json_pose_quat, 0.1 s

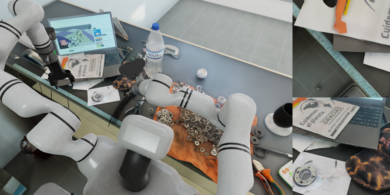R 342 250 67, 33 60 -73, 88 -48 0, 17. L 208 496 102, 0 0 -100, 71 -71 0, 62. Camera -98 -88 711, 54 30 -79, 48 -88 -1
{"right": {"position": [0.342, 0.250, 0.067], "rotation": [0.190, -0.800, -0.472, -0.318], "gripper": 0.017}, "left": {"position": [0.208, 0.496, 0.102], "rotation": [0.001, 0.924, 0.382, -0.002], "gripper": 0.062}}

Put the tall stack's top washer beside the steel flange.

{"right": {"position": [0.361, 0.217, 0.068], "rotation": [0.174, -0.819, -0.442, -0.323]}}
